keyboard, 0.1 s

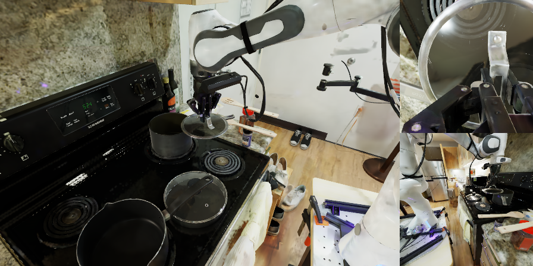R 18 414 696, 3 100 1, -82 3 -58, 19. Camera 652, 0 57 82, 100 0 0

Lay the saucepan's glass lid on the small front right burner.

> d11 f4 s6 x18
